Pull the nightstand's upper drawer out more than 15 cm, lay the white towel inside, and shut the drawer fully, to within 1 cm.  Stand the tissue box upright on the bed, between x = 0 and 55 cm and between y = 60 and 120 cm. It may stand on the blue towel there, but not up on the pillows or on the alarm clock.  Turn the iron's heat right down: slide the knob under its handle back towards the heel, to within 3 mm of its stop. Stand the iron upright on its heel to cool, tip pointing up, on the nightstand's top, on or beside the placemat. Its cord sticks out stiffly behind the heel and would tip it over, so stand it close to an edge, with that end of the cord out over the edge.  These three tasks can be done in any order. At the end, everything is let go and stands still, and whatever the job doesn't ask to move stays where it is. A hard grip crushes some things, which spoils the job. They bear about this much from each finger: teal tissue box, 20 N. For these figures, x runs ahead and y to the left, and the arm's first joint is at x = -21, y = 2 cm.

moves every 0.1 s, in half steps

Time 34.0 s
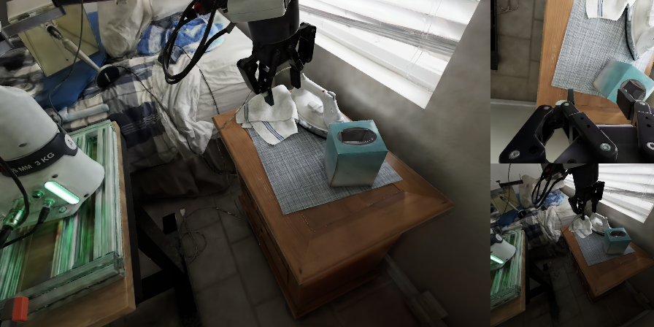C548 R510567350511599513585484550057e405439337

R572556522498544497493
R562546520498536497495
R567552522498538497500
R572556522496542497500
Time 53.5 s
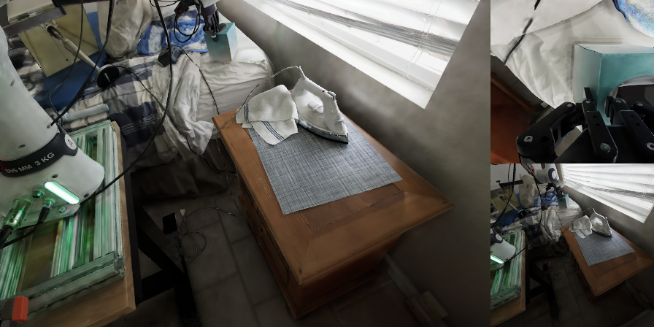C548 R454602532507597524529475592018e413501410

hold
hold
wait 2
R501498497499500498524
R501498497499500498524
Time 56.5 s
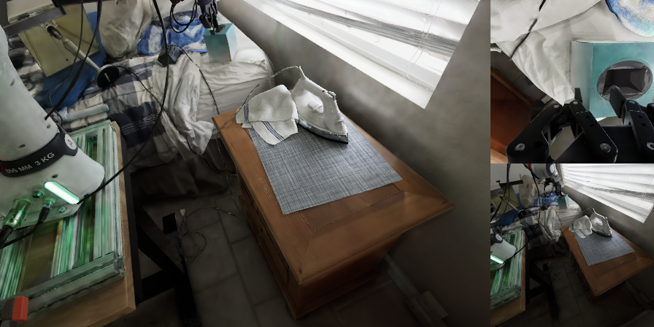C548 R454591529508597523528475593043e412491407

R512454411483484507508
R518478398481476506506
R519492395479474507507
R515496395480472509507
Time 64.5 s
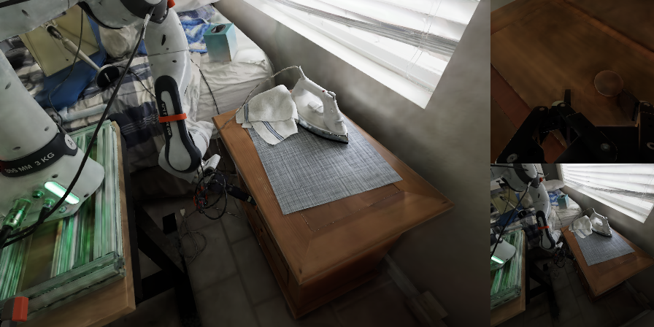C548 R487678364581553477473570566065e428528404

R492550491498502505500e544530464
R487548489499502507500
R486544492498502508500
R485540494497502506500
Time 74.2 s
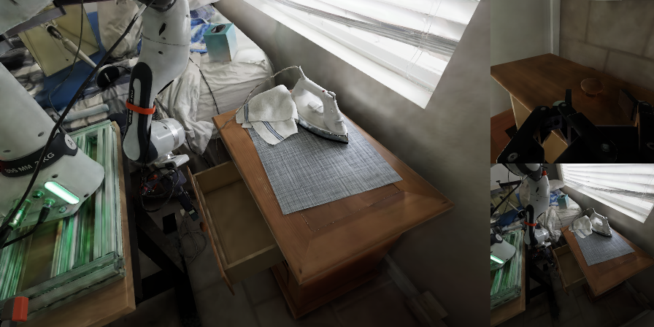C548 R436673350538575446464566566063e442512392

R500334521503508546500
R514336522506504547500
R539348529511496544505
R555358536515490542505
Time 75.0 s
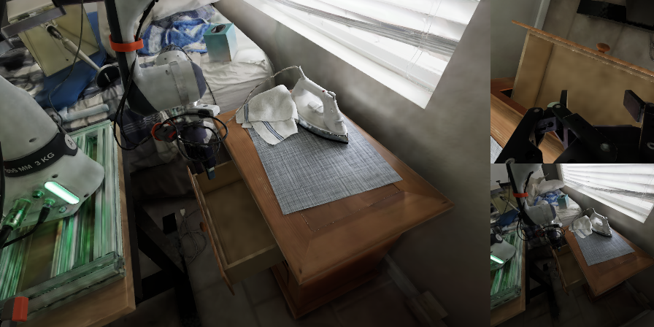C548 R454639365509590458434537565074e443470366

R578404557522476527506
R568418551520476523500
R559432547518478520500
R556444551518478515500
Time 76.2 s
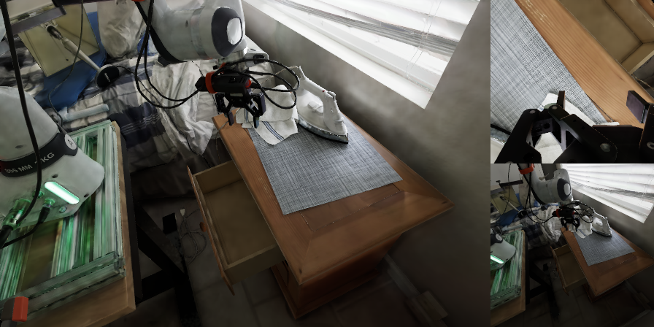C548 R485617392502599487408507537079e441460348

R549492550515482506500
R541496544513486507500e523520487
R533498539513488507500
R532496537513488507500
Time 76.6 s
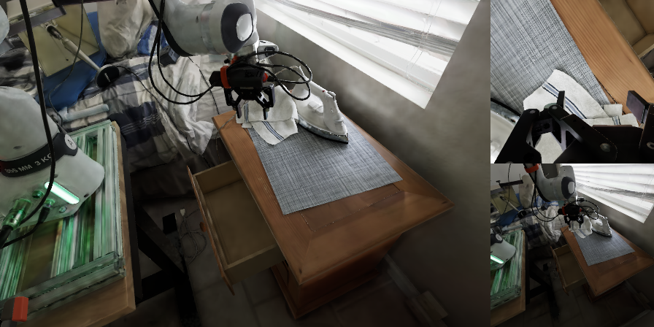C548 R491616398502600493404504529079e444462346

R530494533512490505500
R527496528509492504500
R523498524507494505500
R519498521507496505500
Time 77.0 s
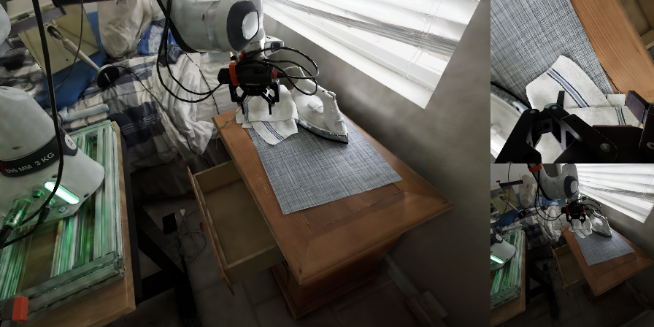C548 R495615402502600497403503524079e445463345

R517498518507496505500
R516496516507498505500
R516496516505498504500
R511496512505498504500
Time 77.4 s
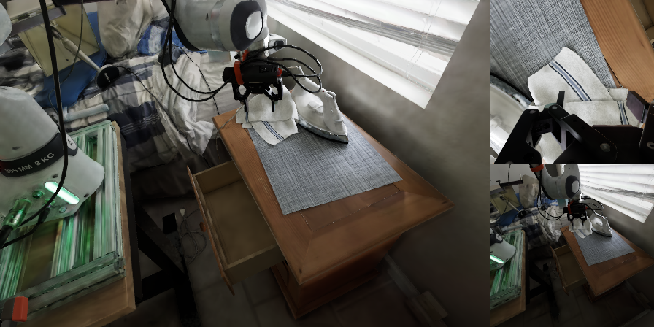C548 R497614404502600499402502521079e446465344

R508498509
R505498504
hold
hold
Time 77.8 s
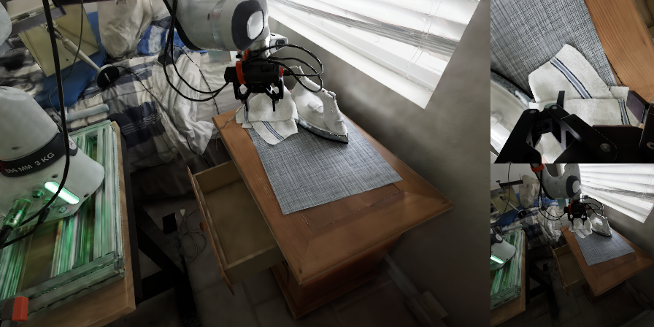C548 R498614405502600500402502520079e447465344

hold
hold
hold
hold
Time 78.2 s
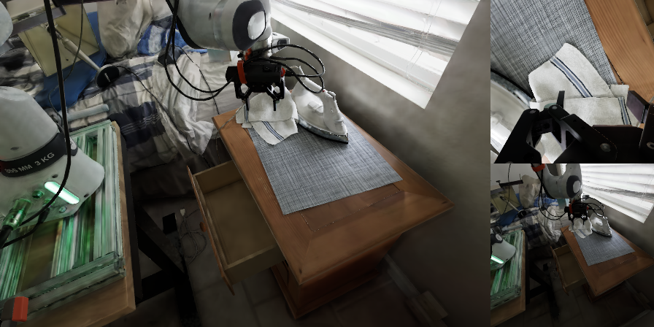C548 R498614405500600501402500521079e447465343

hold
hold
hold
hold
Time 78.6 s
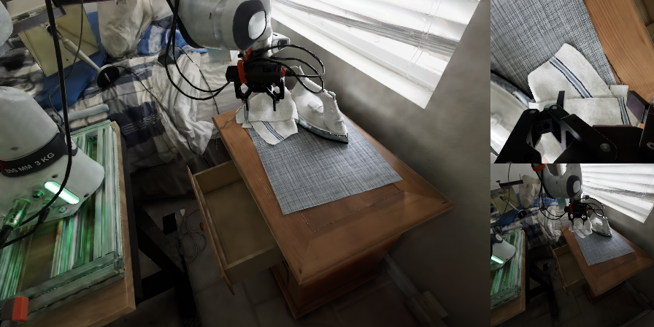C548 R498614405499600500402499521079e448466343

hold
R497528502
R495556503
R495556503
R498568505
R505566509
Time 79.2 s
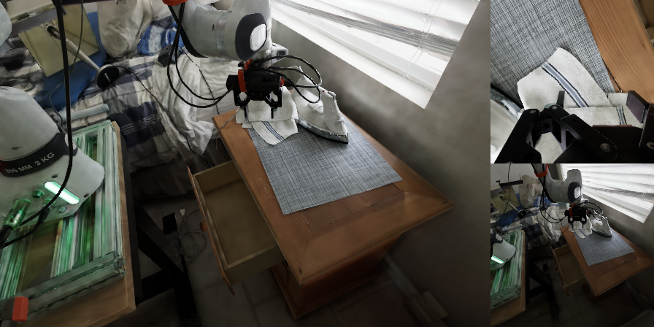C548 R496621404497600499402497520079e450470344

R509562511503502494500
R509556511503504494500
R509548511502504492500
R510540510502504492500
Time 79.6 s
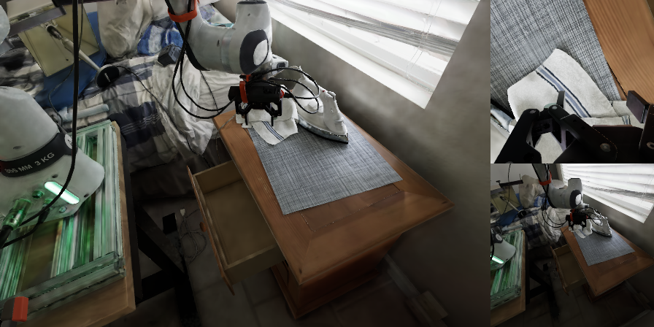C548 R495629405496600499402497520079e454475346

R509530509502504492500
R509524509502504492500
R509522509502502492500
R508522507502502492500
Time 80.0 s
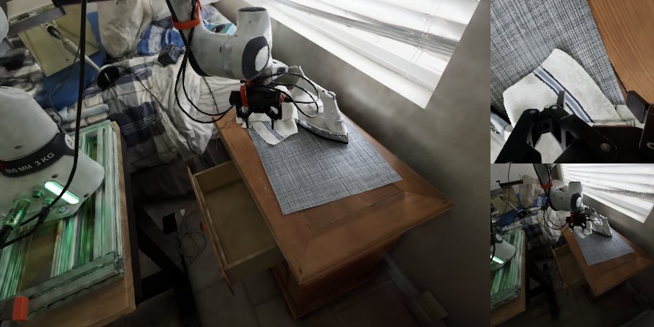C548 R496632405497600499402497520079e455478348

R507524508503504494500
R507522508502504495500
R507518508502504495500
R508512507502504492500
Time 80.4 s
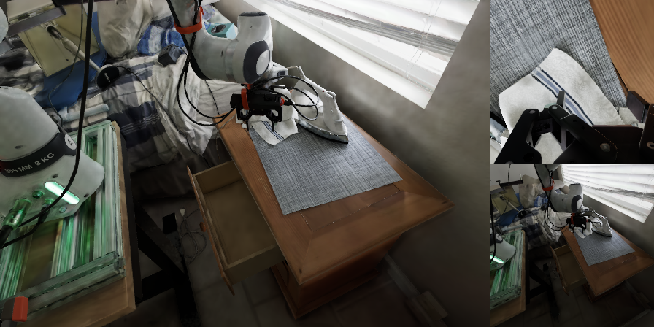C548 R496635405496600499402497520079e456480348

R507508505502502492500
R507506505502502492500
R505504504503502494500
R505504504503504494500
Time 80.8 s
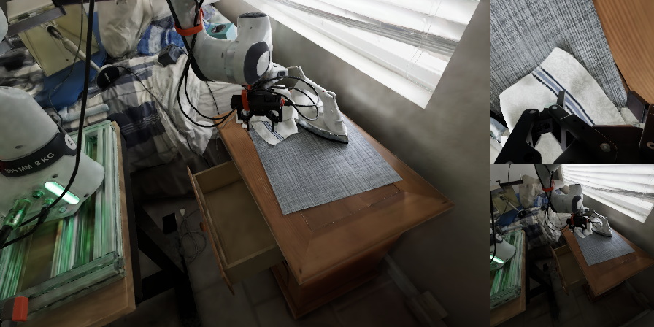C548 R496635405498600500402498520079e456480349

R504504503502504495500
hold
hold
hold
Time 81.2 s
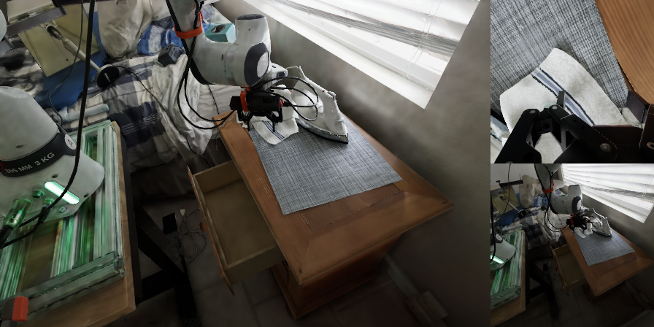C548 R497636406500600500402500521079e456480350

hold
hold
hold
hold
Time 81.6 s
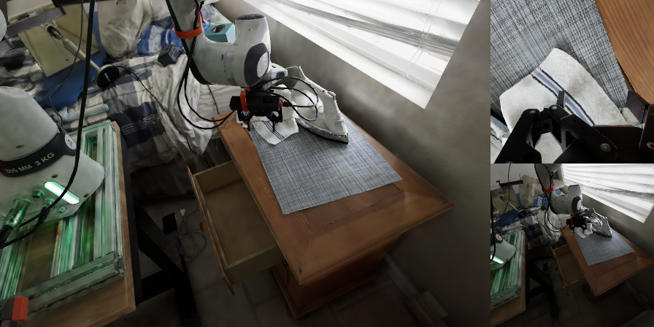C548 R497636406500600500402500521079e456480350

hold
R497498499500500500460
R497498499500500500460
R497498499500500500460
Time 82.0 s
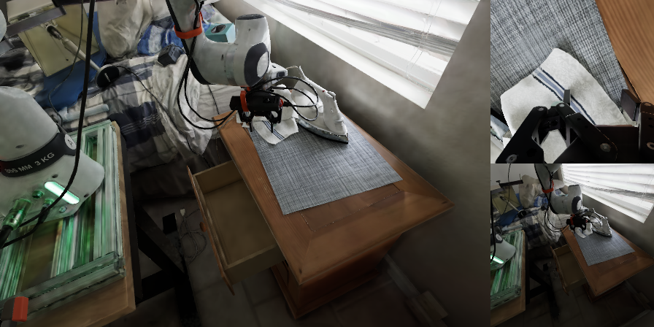C548 R497635406500600500402500521062e456480350

R497498499500500500460
R495502498499500503460
R492504498499500503460
R496506497499500503461
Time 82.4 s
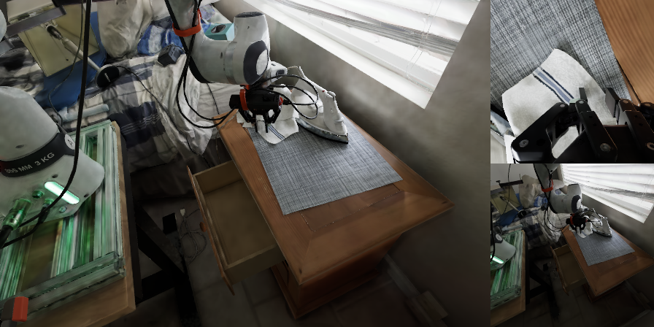C548 R497634406501600500402500521026e455479350

R497508499499500503470
R499510498499500503479
R498510497499500503486
R500510496499500503487
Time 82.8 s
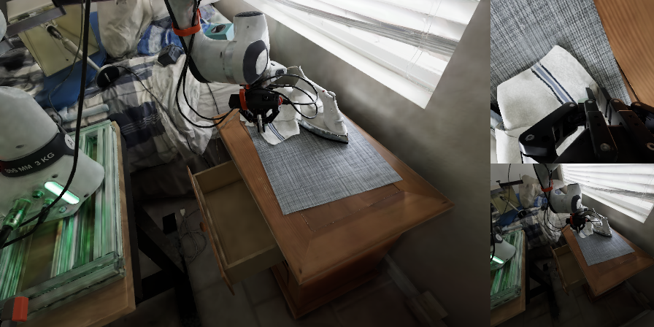C548 R496634406501600500402500521013e455479350

R501510497499500503487
R501510497499500503488
R501508497
R501508497
R501508497
R501508497
R502486478
R502464458
R501440440
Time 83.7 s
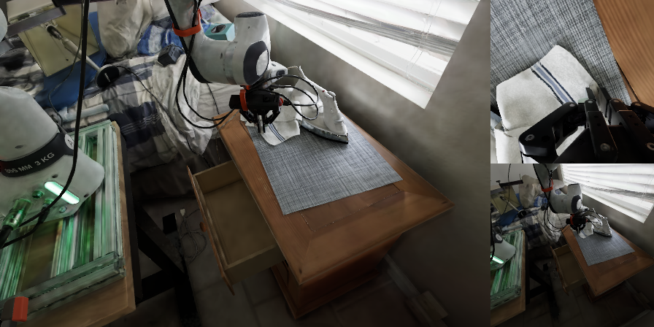C548 R497634405500600501402500522013e456479349

R497416426496498500490
R491386427490498499490
R483362429485496497490
R473344435477494497490
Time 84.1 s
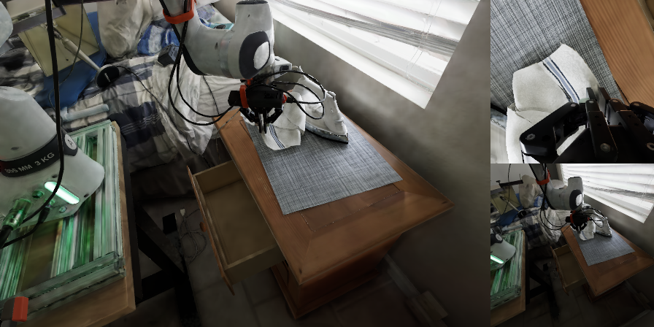C548 R498626396499600500403499523011e452472341

R466334434475494496490
R469370449479494496491
R464370444477492497491
R461368439476492498492
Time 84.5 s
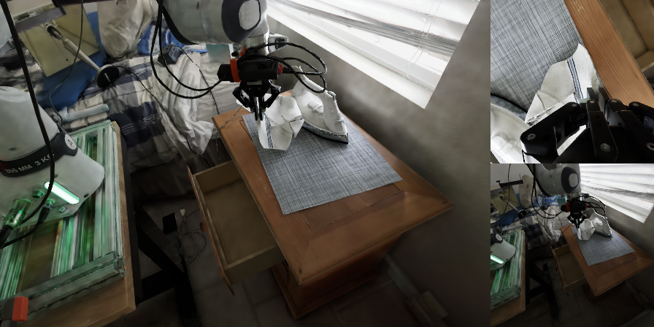C548 R495607388500599489402503522009e439457340

R468396451481494499492
R475422464487494498492
R480450477492494498492
R482470485496496500492
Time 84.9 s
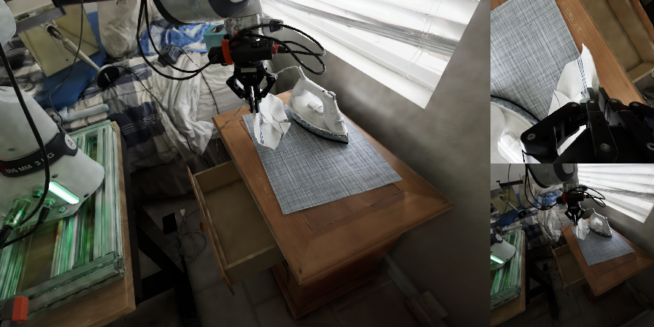C548 R494598385501599483402505521009e431451341

R485478490
R489478492
R492478493
R495482496
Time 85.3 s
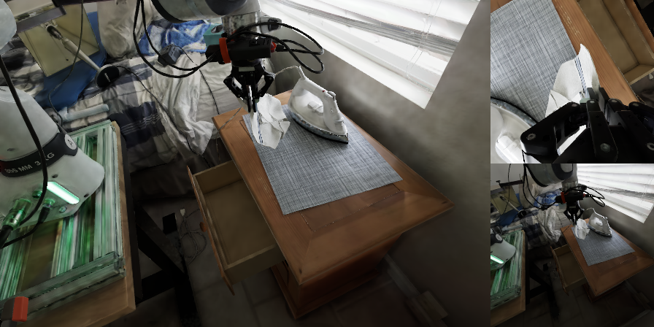C548 R492597383501598483402504520009e429449341

R498488497
R499494498
hold
R501504502
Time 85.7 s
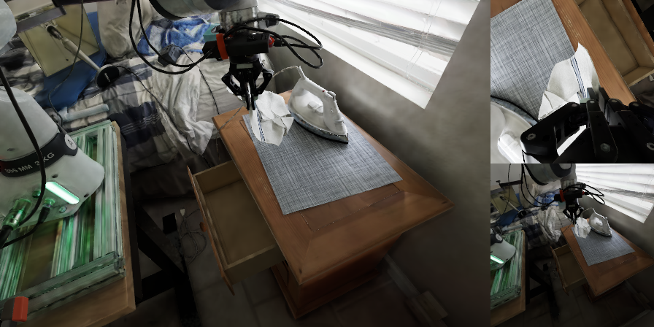C548 R492595383501598482402505519009e427448341

R501504502
R502504503
R502504503
R502504503
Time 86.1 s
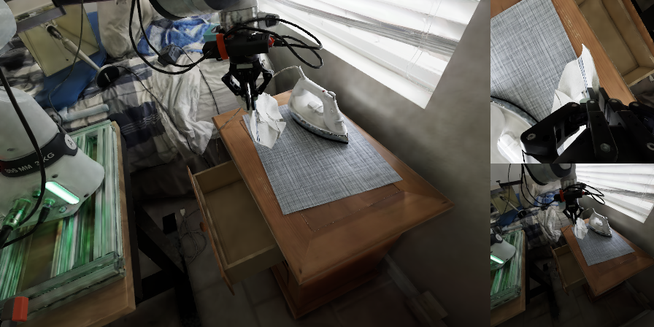C548 R492595383501598482402505519009e427448341

R502504503
R502504503
R502504503
R502504503
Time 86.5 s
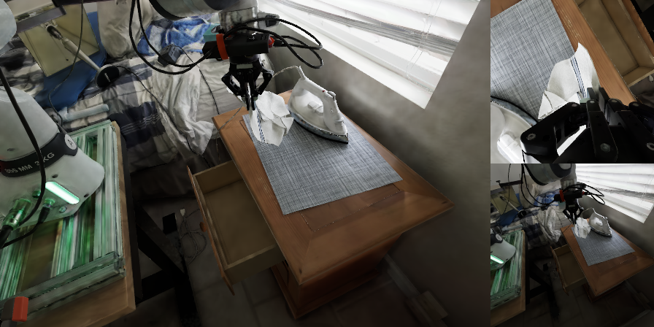C548 R492595383501598482402505519009e427448341

R502504503
R504504503
R504502503
R505500502
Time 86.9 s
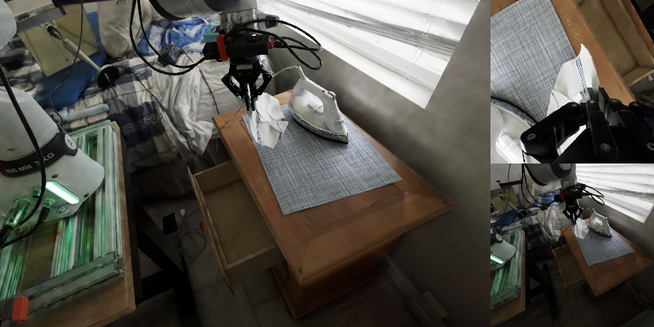C548 R491596383501598482402504519009e428448341

R505500502
hold
hold
hold
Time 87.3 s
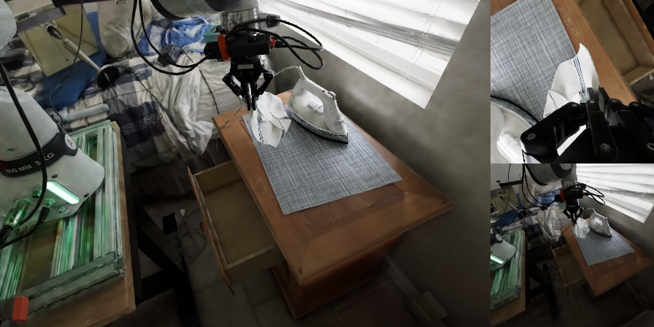C548 R492596383501598482402504519009e428449341

hold
hold
hold
hold
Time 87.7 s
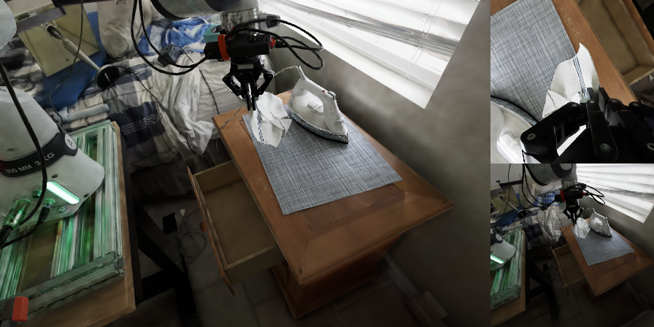C548 R492596383501598482402504519009e428449341

hold
hold
hold
hold
